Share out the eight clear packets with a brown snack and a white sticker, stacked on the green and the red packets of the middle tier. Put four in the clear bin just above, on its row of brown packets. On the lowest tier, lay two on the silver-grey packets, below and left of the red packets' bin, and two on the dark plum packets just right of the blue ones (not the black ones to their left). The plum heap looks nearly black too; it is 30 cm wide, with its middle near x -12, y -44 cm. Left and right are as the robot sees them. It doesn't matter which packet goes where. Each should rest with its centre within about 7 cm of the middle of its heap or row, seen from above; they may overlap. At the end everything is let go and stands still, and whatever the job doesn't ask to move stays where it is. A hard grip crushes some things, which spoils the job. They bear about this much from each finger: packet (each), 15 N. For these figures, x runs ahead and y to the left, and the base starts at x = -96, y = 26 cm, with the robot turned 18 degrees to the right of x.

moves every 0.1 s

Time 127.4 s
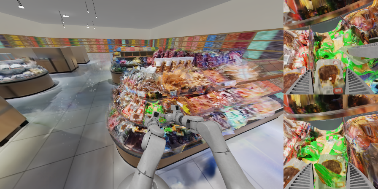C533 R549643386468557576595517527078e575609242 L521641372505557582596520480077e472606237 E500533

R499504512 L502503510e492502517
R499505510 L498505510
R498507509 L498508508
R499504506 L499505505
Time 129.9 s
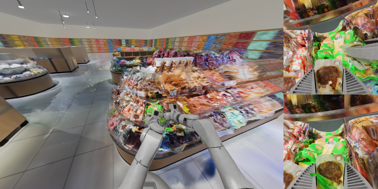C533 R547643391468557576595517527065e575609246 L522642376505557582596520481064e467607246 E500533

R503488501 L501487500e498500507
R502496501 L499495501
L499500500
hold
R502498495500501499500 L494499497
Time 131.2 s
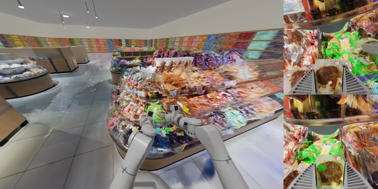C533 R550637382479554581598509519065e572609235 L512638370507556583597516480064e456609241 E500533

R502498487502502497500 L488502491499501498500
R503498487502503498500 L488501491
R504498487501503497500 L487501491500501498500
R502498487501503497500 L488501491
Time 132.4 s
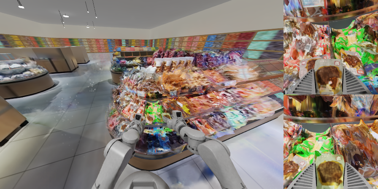C533 R556635369494551586600498508065e570607217 L496638362513556582597509478064e442609228 E500533

R511502490500503497500 L487501493
R512502490501503497500 L487501493499501498500
R508502491501502498500 L489501494
R507504491500502498500 L489502495
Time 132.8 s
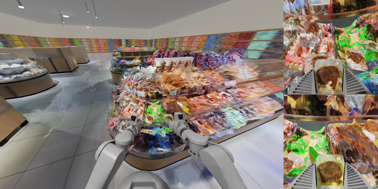C533 R560635366499551586600494504065e571605212 L491638360515556582597507477064e437608225 E500533

R509504492500502498500 L489503496500501498500
R510504493500502498500 L487503497
R512504493500502498500 L487504496
R513503493500502497500 L488503496500500498500
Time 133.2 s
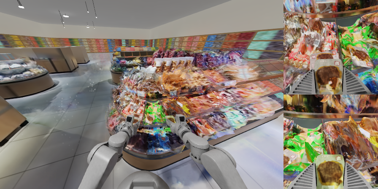C533 R564637363503551586600492502065e571604209 L485639360516555582597506477064e433606221 E500533

R513503493500502497500 L487503496
R513503493500502498500 L487503496499501498500
R512503494500502498500 L490503497
R512504494500502498500 L489503498
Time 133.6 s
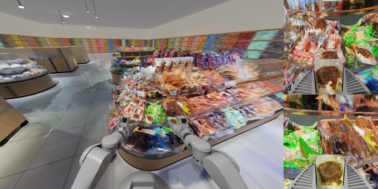C533 R568638361506551586599490499065e572602206 L480640359518556581597504476064e430604218 E500533

R512506495500502498500 L488503498500501499500
R513508495500503497500 L487503498
R513507495500503497500 L488504498500501498500
R510508495 L488504498e496495489
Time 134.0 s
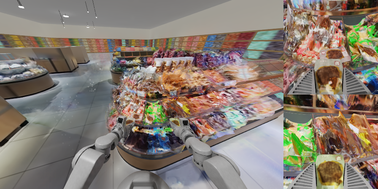C533 R572641359510551586599487496065e572601204 L475641359520555581597502475064e426603215 E500533

R510508495500501498500 L487506497
R512508495500502498500 L485506498500500499500
R510507495 L488505498
R510508497500501498500 L490505497499500498500
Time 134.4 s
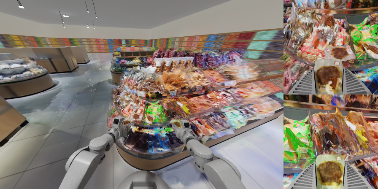C533 R576644358513550585599485494065e573600202 L469642358520555581597501475064e425601212 E500533

R510510498 L488505498
R509511499500501499500 L487506498
R510510499500502498500 L487506498500501499500
R510510499 L487506498500501498500
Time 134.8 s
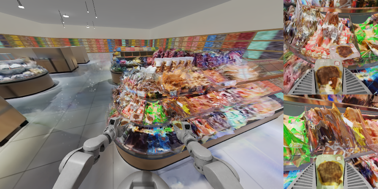C533 R580648357515550585598483492065e573600201 L463644358521554581597499475064e423599210 E500533

R508510499 L487506498
R508511499500501499500 L487506498499501499500
R509509499 L489505498
R507509500 L490507500500501499500
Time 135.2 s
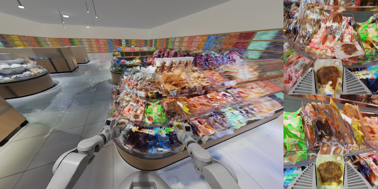C533 R582652357516550585598483491065e573600201 L458645358523554581597498474064e420598208 E500533

R507510501501501499500 L490509501500500498500
R508511502 L489510500
R506511502 L489509500499501498500
R505510503500500499500 L489510501
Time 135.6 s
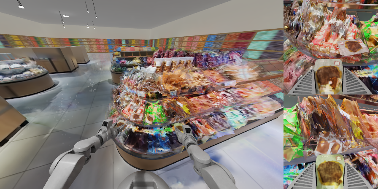C533 R585657357518550585598482490065e573600201 L453649359524554580596495474064e419597208 E500533

R505509503 L490508502
R505509503 L492508503
R505510503501500499500 L494510505500500499500
R506510503 L494512505
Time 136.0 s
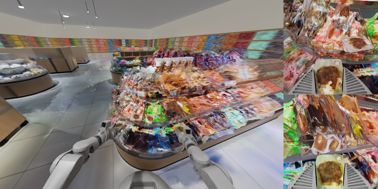C533 R588661358519549585598481490065e573601203 L450653360525554580596494474064e418597209 E500533

R505510503 L493511506501500499500
R504510503500501499500 L493511506501500499500
R505510503 L493512505500501499500
R504510503 L493512505
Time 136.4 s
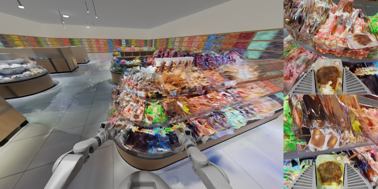C533 R590666359520549585597480488065e573601204 L448659362526554580596493473064e417597211 E500533

R504508502 L494509505
R504508502501500499500 L496509505500500499500
R505510503 L497511506
R504511503 L498512507
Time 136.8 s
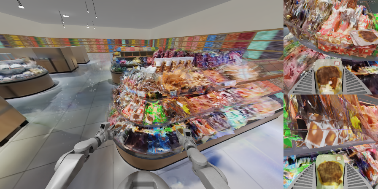C533 R592670360521549585597480488065e573602206 L446663364526554580596493473064e417598213 E500533

R504510503 L499512506
R504510503501500499500 L498512506500500499500
R505510503 L498513506
R504511503 L498513507
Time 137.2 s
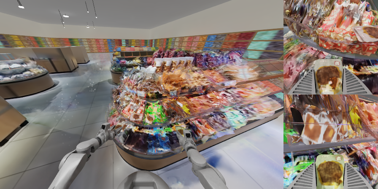C533 R595675360522548585597479487065e573603208 L445668366527554580596491474064e417599216 E500533

R503509503500500499500 L498511506501501499500
R503508503 L498510505
R503509503 L498512505
R503510503501500499500 L499513506
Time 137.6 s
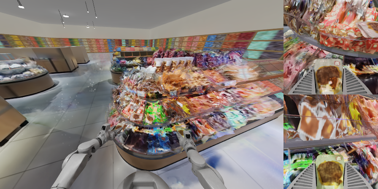C533 R597679361522548585597478487065e573604210 L444673368528553580596491473064e417600219 E500533

R503511504 L498513507
R503511504 L498512507
R504510503500501499500 L498512506500501499500
R503510503 L498513506
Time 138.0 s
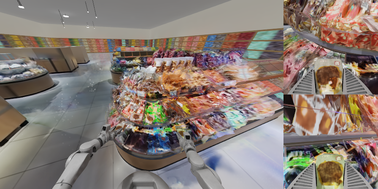C533 R599684362524548585596477485065e572605213 L443679370528553580596490473064e417601223 E500533

R502509503 L498511506
R503508505 L499510506
R502509506 L498511506
R502509506501500499500 L498513507
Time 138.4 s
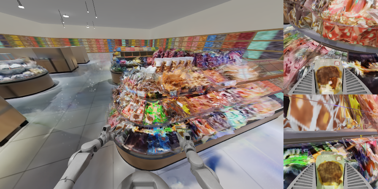C533 R601688363525547585596477485065e572606216 L442684373529553580596490473064e417602227 E500533

R502509506 L498513507500500499500
R503510506 L499512507
R503508506 L500510506
R501506509 L501510508
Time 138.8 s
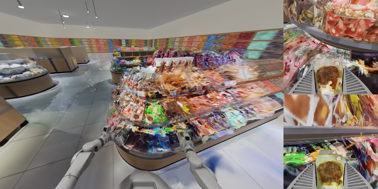C533 R604692365525547585596476484065e571607220 L441689375529553580596489473064e418603232 E500533

R500505512 L501510510
R500505513 L502509511
R500505513 L502509511500501499500
R500504513501500499500 L502509511
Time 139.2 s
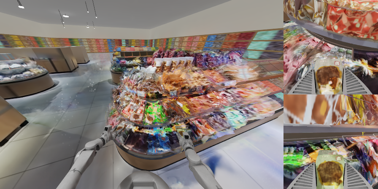C533 R605695369526547585596476484065e571608226 L441693379530553580595488473064e418603238 E500533

R500503512 L501507511
R499502513 L504505512
R499501514 L505504513
R498500515 L506503514
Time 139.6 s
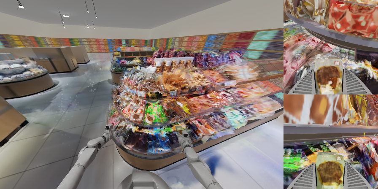C533 R606696373526546585596476483065e570609231 L442696384530553579595488472064e419603244 E500533

R498500516 L506503515
R498500516 L505504515
R498500515 L505503515
R498500515 L505503515
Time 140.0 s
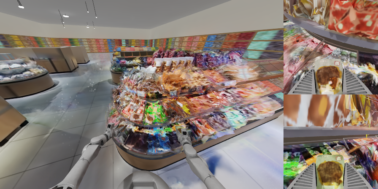C533 R607697379526546585596476483065e570610237 L443698389530553579595488472064e421603251 E500533

R497500514 L505502513
R498503512 L505504511
R498506511 L505507511
R498506511 L505508511
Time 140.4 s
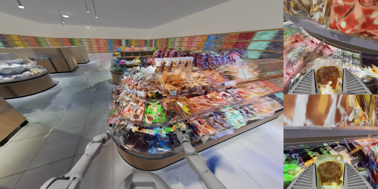C533 R607699383527546585596476483065e569610242 L444700394530553579595488473064e422602258 E500533

R498504511 L506506510
R498502508 L505503506
R497503506 L504503505
R497505506 L504506504
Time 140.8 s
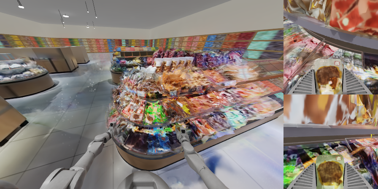C533 R608701385527546585596476483065e568609247 L445703396529553580595488473064e423601264 E500533

R497503505 L504505504
R497500503500499500514 L503501502501501500515
R496499501500499500514 L503499500501501500515
R496500500500499500508 L503500499500501500509
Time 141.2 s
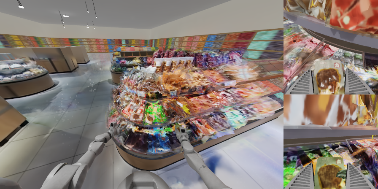C533 R607701386526546585596476483077e568609248 L445703397530552580595488472077e424600267 E500533

R497503498 L503500498
R497496496 L501493496
R496486494 L499487493
R498484491 L496485491
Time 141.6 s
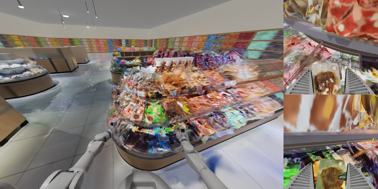C533 R605697385525546585596476485078e569610244 L446699396531552580595488471077e423601262 E500533

R502486489 L495485490
R503493492 L495492493
R503499495 L496498496
R504500498 L496500499
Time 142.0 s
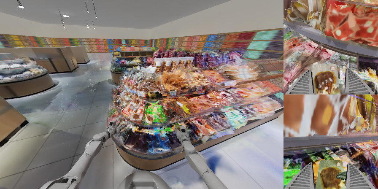C533 R605694383525546585596476485078e570610239 L446696394531552579595488471077e421603256 E500533

R504500499 L497500500
R504500499 L497500500
R504500499 L497499500
R502500499 L497500500
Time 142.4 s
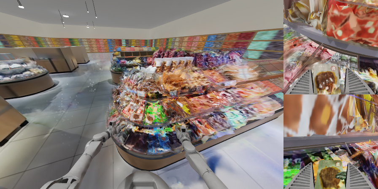C533 R605694383525546585596476484078e570610239 L445696394531552580595488471077e421603256 E500533

hold
hold
hold
hold
R499493489 L499492490
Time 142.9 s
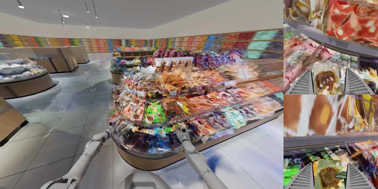C533 R606694383526546585596476484078e570609237 L445695394530552580595488472077e421603253 E500533

R498487477 L498485479
R494481463 L500481462
R491476456499499501500 L502477453
R484474461498497503500 L516476454499503503500
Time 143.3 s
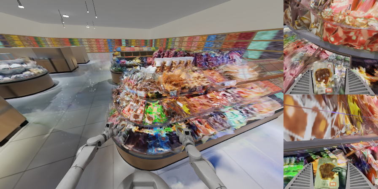C533 R603684370524546585596478485078e573607221 L445685381530552580595489471077e419603236 E500533

R479473469497496505500 L529476459500504505500
R475473479498495506500 L538475465500505505500
R473474485498495506500 L542476469500506505500
R472474488498495506500 L542475472501506506500
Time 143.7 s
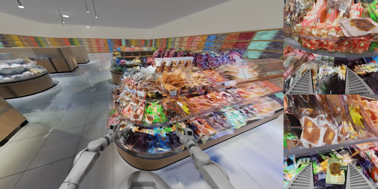C533 R594672362515550585599486491078e576603209 L460673369532553579593496465077e419602222 E500533

R472473488498495507500 L541474473501505506500
R472473489497495507500 L541473474500505506500
R472473490497495506500 L541473475500505505500
R468471495498494507500 L541472480501504506500
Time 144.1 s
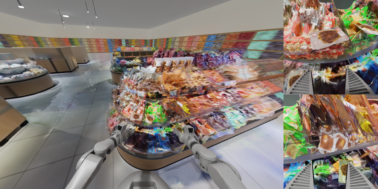C533 R582660359504554584600495498078e577601204 L478662359533555577591504458077e421601217 E500533

R465470499498494507500 L542471484501504506500
R461469506498494507500 L542469493502503506500
R458468513499495508500e489512521 L541468501502502507500
R458467520499495508500e485515530 L540467509502500506500
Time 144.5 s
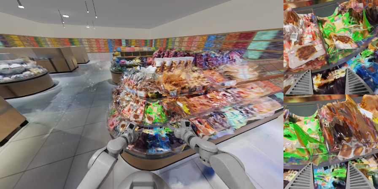C533 R567649361492557582600506506078e576603209 L496651356531557576588513454077e427604222 E500533

R455467522499495508500 L538466513503500506500
R461465527500496506500 L539465516503498505500
R466465529500496505500 L539464517502495504500
R479470528501498503500 L534470516501493501500
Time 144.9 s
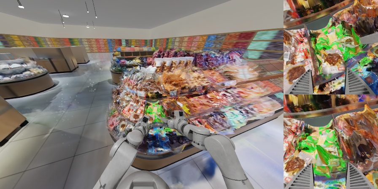C533 R553638370483558580598514511078e570608225 L512639361524557578589520458077e441609235 E500533

R488475525 L527476515501493500500
R493486514 L515487508501496500500
R495493506e504501509 L506494504e513500500
R496499501e506500503 L500498501e506500497
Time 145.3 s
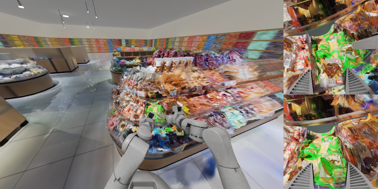C533 R551633374483557580598515511078e568609232 L517634364520556580591521463077e451610240 E500533

R498499502 L503499498
R497498502 L502499499
R497498501 L502499499
R498499501
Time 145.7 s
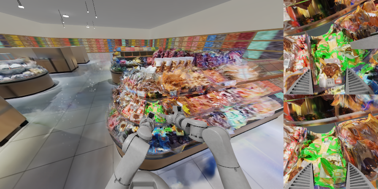C533 R551633374482557580598515511078e569609232 L517634364520556580591520463077e452610239 E500533

hold
hold
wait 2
R500503505 L501503504
R499507509 L503506507
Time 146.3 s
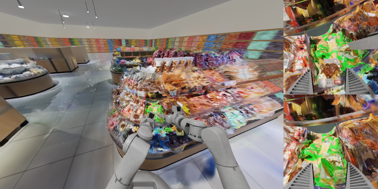C533 R550634376482557580598515511078e569609233 L518635364520556580591520463077e452610239 E500533

R499508511 L502507509500499500500
R499509512e511499508 L503506510
R500508512e512499508 L503506510500498499500
R501508512 L502507511e510499501
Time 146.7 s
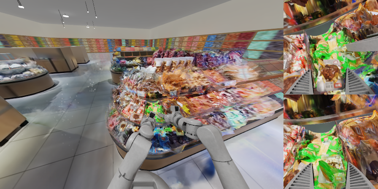C533 R550638380482557580598515511078e572609235 L519638368519556580591520464077e454610241 E500533

R499508512500499500500 L503507510
R500505509 L502506506
R501506508 L501506507500499500500
R499508509 L501507509
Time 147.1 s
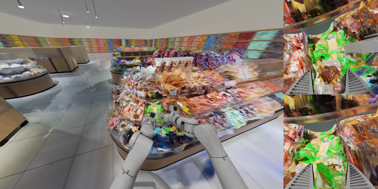C533 R549641384482557580598515512078e573609238 L520641370519556580592520465077e457609241 E500533

R499509511 L501508510500498500500
R499509511 L501508510
R499509511 L502508510
R499509511 L501507510
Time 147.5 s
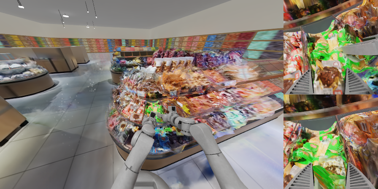C533 R548646388482557580598515512078e573609240 L521644374518556581592520466077e458609243 E500533

R499508511 L501507509
R500505508 L501505507500499500500
R500505505 L500506506
R499507503 L499508506
